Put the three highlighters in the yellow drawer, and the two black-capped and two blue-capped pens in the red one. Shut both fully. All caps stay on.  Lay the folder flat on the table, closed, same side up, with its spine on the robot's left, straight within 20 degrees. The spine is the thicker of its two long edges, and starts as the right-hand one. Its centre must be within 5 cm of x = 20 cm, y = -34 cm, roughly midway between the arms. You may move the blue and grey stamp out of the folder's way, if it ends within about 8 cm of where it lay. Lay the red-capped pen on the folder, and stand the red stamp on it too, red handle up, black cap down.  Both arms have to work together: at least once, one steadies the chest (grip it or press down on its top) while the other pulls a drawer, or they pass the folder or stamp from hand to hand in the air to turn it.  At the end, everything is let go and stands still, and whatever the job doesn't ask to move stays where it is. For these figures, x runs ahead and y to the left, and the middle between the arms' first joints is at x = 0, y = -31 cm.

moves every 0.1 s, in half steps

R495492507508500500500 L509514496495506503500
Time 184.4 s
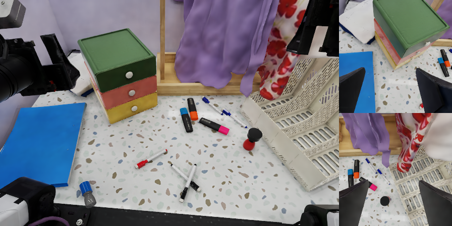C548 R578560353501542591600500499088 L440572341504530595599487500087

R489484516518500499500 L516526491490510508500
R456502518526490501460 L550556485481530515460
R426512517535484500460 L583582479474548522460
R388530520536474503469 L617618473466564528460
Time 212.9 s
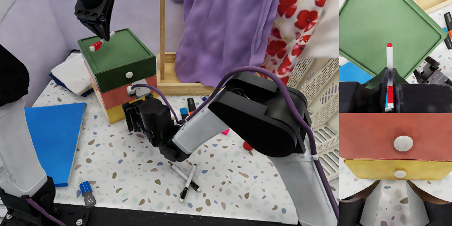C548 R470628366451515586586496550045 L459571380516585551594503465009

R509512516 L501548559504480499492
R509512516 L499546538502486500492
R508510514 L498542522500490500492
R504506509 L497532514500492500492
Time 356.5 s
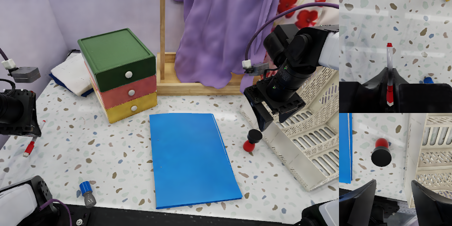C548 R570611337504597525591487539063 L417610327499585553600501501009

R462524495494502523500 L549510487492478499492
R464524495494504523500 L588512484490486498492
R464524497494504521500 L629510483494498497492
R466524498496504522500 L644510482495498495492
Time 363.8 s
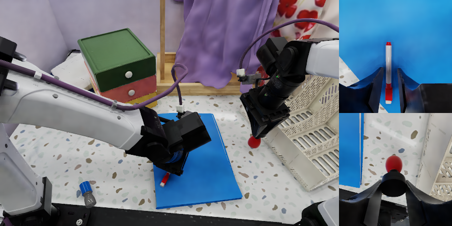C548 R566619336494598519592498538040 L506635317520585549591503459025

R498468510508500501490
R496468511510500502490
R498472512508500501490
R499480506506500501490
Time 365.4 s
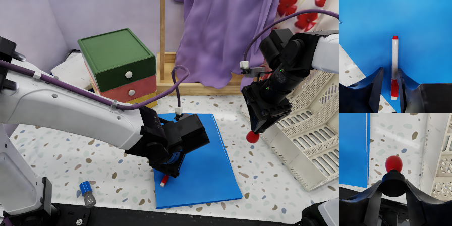C548 R562613338491597523595502530040 L503635315516587547591506458025

R400420512528544568490 L550394491480506454500
R394406511532546581490 L570368495474506430500
R399408506527544593490 L559360501466502412514
R404420500520540597490 L552362506460502401514
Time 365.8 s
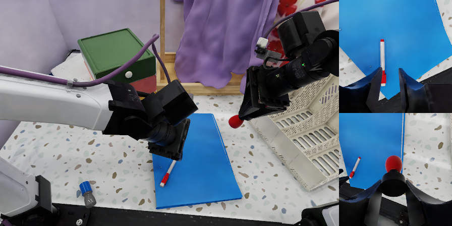C548 R550600338467583544594531512040 L508618318539583540589476462034

R410424502513532606490 L539370509457500394530
R418420505512528612490 L533376510457502392521
R424412504511516616490 L537368509461504391515
R429406499511506616490 L539356509466506390500
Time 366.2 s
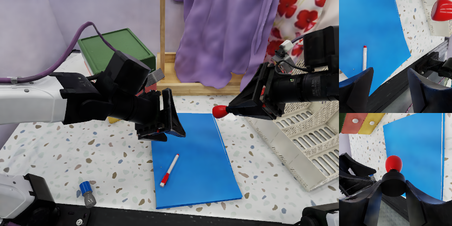C548 R540592337441559555570571499040 L506604324569565532572434480059

R434404492510492612490 L537344511470508387500
R439404487509480605490 L528334513475508385500
R447420480503472592490 L517350509477508392500
R454434475499464581490 L507364505480508401500
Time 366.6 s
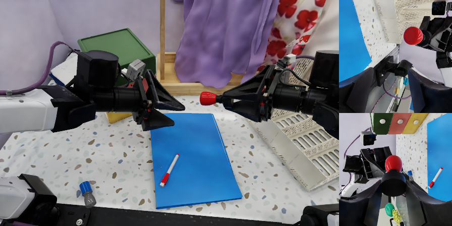C548 R534585336422530556535594498040 L507591330587537532540408497060

R464460477494464564490 L505396497483510419500
R471480480489466549490 L503426494485512438500
R479488480494474533490 L506448491492514456500
R483490481498480522490 L504458489498512469500
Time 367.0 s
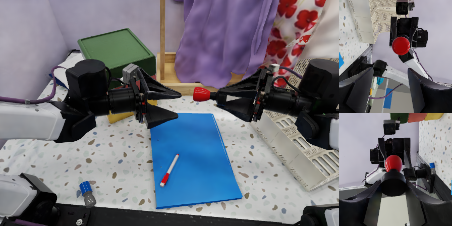C548 R529583337411511544508599491040 L506585332594514531510401511060

R490490480504486513490 L505460487504512478500
R493496480503488507490 L503462486507512483500
R495502481503490505490 L503470486508512487500
R495508483502492502490 L503478486508510491500
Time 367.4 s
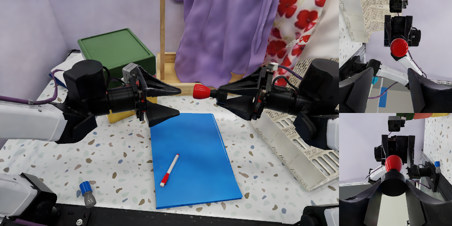C548 R529580336409507542504600492040 L506582332595508530505401512060

R495508485502492502490 L503482486507510493500
R497512485500492502490 L502486488507508493500
R496512487500494502490 L501490492505506495500
R498508489 L501494496
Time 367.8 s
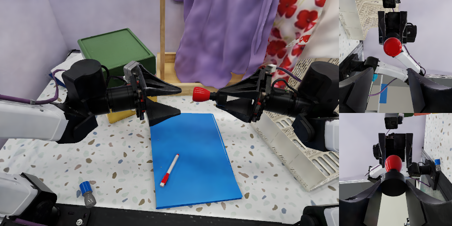C548 R529582335408507540504600492040 L507580331596505527502400509060

R499502494
hold
hold
hold
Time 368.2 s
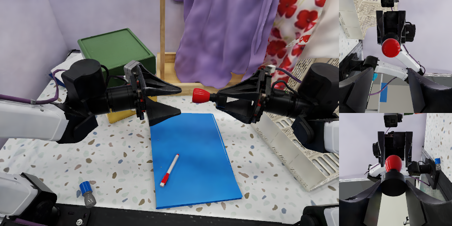C548 R529582334408506539503600493040 L507579330596504526502400508060

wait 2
L506500509500496500500
L511496516502492500500
L533496520502494500500
L552492526
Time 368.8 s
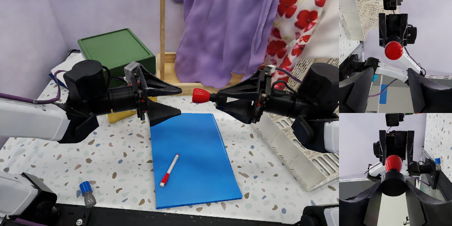C548 R529582334408506539503600493040 L508581332596506528503401510060

L569486523502498498500
L572478519505500497500
L556474517507500495500
L540474514507500495500
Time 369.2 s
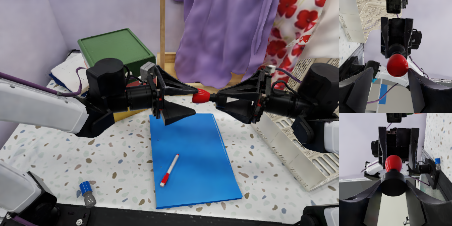C548 R529582334408506539503600493040 L516582333596508526505401512060

L526476511507498495500
L519476508507498495500
L515476505507498495500
L513476505507498495500
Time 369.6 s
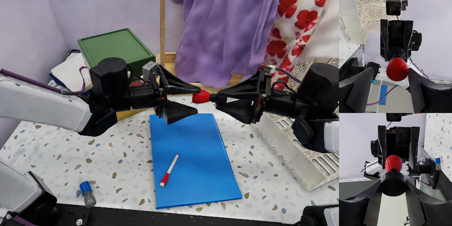C548 R529582334408506539503600493040 L518582334596508526505401512060

L513476505507498495500
L512478502507500495500
L507486503505500497461
L502496502502500498461
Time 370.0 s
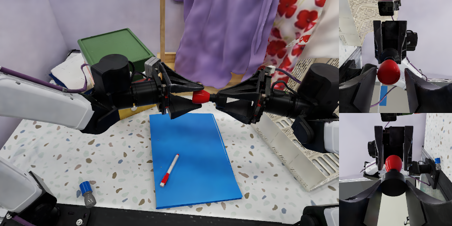C548 R529582334408506539503600492040 L519579335596505527502400509049

L500502500500500500473
L500500500500500500487
L500500500500500500487
L500500500500500500487
L500500500
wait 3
R500500500500500500526
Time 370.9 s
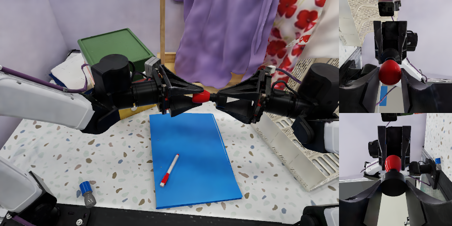C548 R529582334408506539503600492041 L519579335596504527502400509035

R500500500500500500526
R500500502500500500522
hold
hold
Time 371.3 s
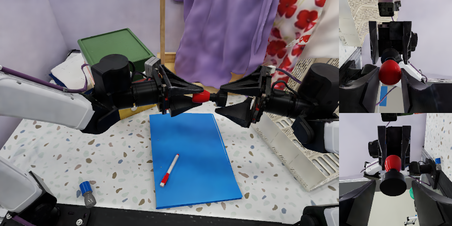C548 R529582334408506539503600492064 L519579335596504527502400509035

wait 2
R505510487496494497500
R511520474493488495500
R540532469498496487500
R569538468503506482500
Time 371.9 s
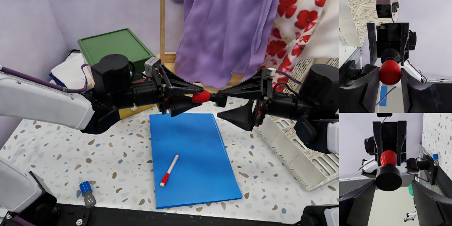C548 R531584332408509538506599491064 L519579335596504527502400509035

R591534470520522469500 L498530487507510516490
R592532466532528457500 L498560477515520529490
R584528463542530439500 L492584478526530548490
R580524464549530424500 L485594483536540558490
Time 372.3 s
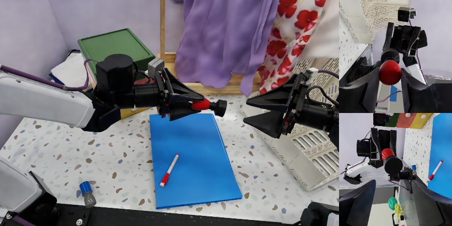C548 R546585328420518557527596508064 L520585333597514521514401499035

R584514473550530408500 L481586494545546563490
R592510476546530397500 L476582500551548564490
R600512478535526389500 L472582497552550569490
R604514477526522383500 L465586491552552571490
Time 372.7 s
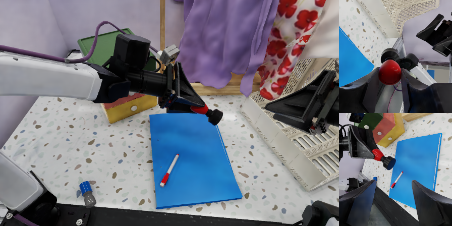C548 R559582326444532576571566525064 L521592336593536510537413467035

R602514474514516383500 L463588491553554575490
R601508472508510383500 L460590497555554577490
R582494475503502397500 L464588497556554580490
R563484479503496409500 L464584497556554582490
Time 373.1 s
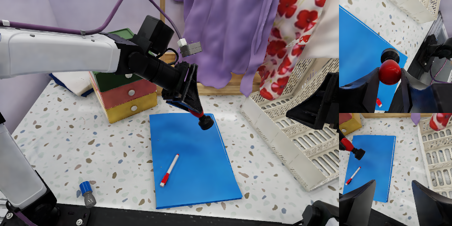C548 R571581323470548582595519523064 L521600339579561505549443434035

R537486485500492437500 L464580499556552580490
R528490491498494457500 L462574505558550580490
R523496498499500475500 L475568505556548571490
R516494501499502486500 L487562506551544563490
